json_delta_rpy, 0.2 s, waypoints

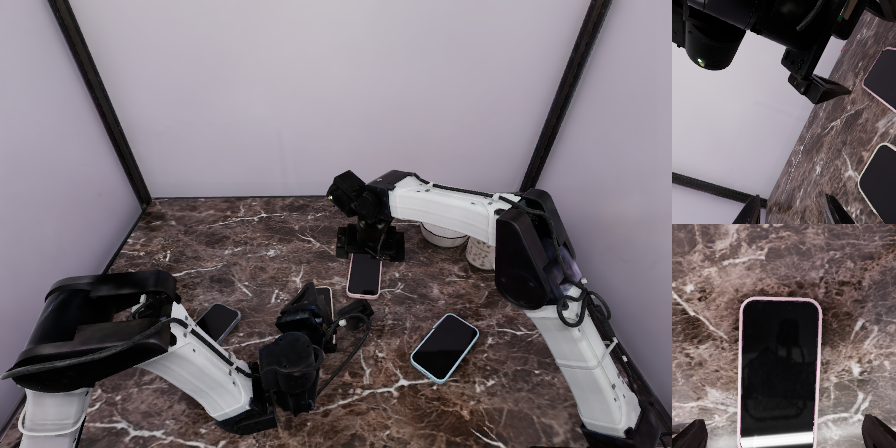R 412 -77 81, 39 -3 -92, -10 -99 -1, 94. L 249 38 142, 99 -10 -1, -5 -41 -91, 37. Camera -174 -5 666, 77 0 -64, -1 -100 -1

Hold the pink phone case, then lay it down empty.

{"right": {"position": {"x": -3.4, "y": 16.0, "z": -2.8}, "rotation": {"roll": -0.7, "pitch": 4.3, "yaw": -0.5}}, "left": {"position": {"x": -15.7, "y": -39.5, "z": 3.4}, "rotation": {"roll": 7.9, "pitch": -1.1, "yaw": -1.4}, "grip": 0.39}}
